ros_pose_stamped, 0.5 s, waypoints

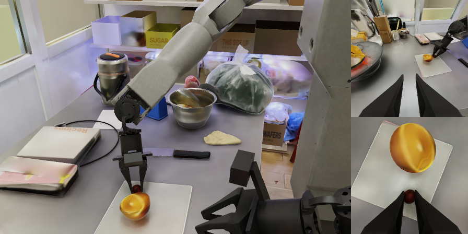R 532 168 25, -19 46 -87, 94 34 -3, 23. L 336 432 216, 89 -22 -41, -25 -97 0, 27. Camera 329 766 580, 14 -87 -48, -99 -16 -1
right_pose: {position: {x: 0.5323, y: 0.1680, z: 0.0247}, orientation: {x: -0.556, y: -0.790, z: -0.138, w: 0.219}}
right_gripper: {position: 0.0231}
left_pose: {position: {x: 0.3365, y: 0.4324, z: 0.2165}, orientation: {x: 0.832, y: -0.106, z: 0.540, w: 0.066}}
left_gripper: {position: 0.0274}

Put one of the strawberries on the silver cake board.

right_pose: {position: {x: 0.5365, y: 0.1676, z: 0.0235}, orientation: {x: -0.557, y: -0.789, z: -0.140, w: 0.219}}
right_gripper: {position: 0.0232}
left_pose: {position: {x: 0.3366, y: 0.4326, z: 0.2168}, orientation: {x: 0.832, y: -0.106, z: 0.541, w: 0.066}}
left_gripper: {position: 0.0278}
